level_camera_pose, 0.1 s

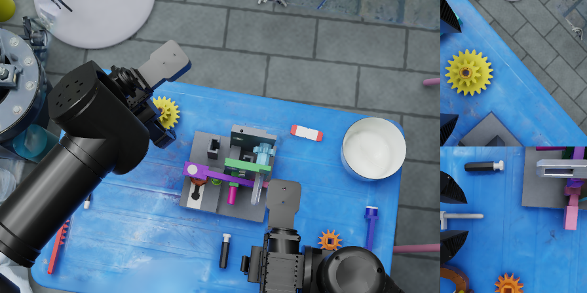R 83 1035 4, 0 100 -2, 99 0 -11, 34. L -117 1045 279, 20 97 14, 59 0 -81, 94. Camera 1089, 0 98 21, 100 0 0
R521759251500600498599500489034 L471761320520597514559500419094

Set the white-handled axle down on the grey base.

R520761251499600498599500488035 L470761320520597514559500419094
